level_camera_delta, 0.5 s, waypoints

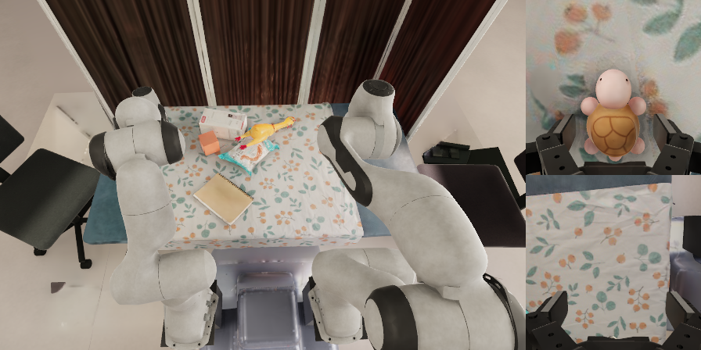R 254 783 533, -2 100 5, -1 5 -100, 85. L -429 1079 818, 1 100 -2, -89 0 -46, 68. Camera 1103, 1 85 53, 100 -1 0

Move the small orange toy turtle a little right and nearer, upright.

L499504503502499501501
